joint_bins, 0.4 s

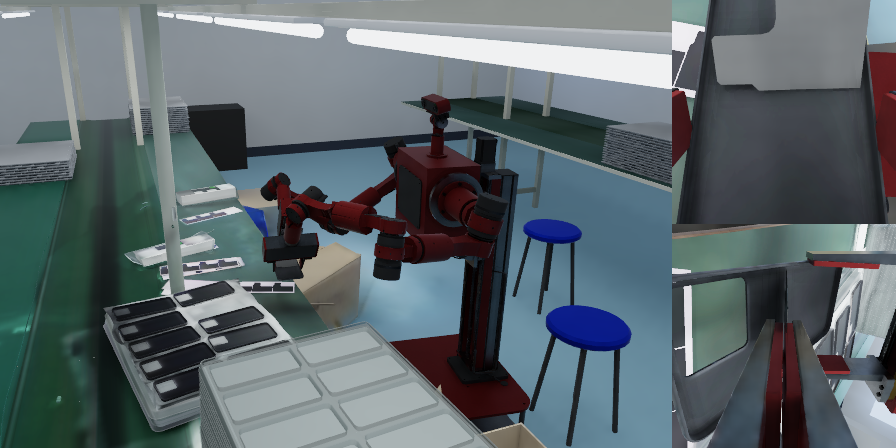R joints 155 -109 -89 -62 43 100 -147, 557 83 134, 7 82 -56, -3 56 82, 0. L joints -15 60 12 -88 -127 55 41, 569 163 113, 2 -61 -79, -100 -3 0, 79. Torso joints 445. Base. Camera 770 1837 862, -20 -92 -34, -98 21 0

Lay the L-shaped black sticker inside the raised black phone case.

128 129 128 129 128 128 127 0 129 128 128 128 128 128 128 177 128 128 128 128
